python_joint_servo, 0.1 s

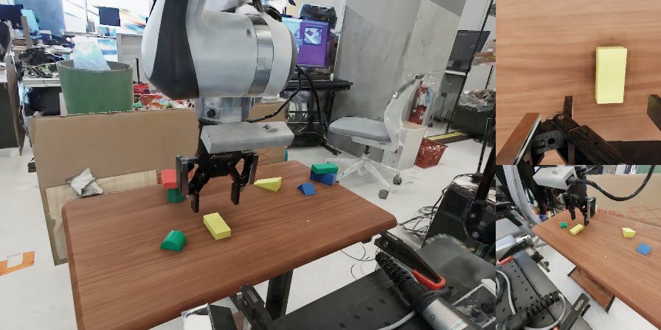R joints 25 36 -14 -120 19 156 -4, 569 93 41, 2 1 -100, 1 100 1, 71. Camera 121 301 339, 78 -47 -40, -49 -87 8
arm.servo_j([0.431, 0.625, -0.250, -2.100, 0.337, 2.718, -0.066])
arm.gripper.move(0.071)

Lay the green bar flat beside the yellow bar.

arm.servo_j([0.401, 0.556, -0.298, -2.128, 0.305, 2.649, -0.096])
arm.gripper.move(0.084)
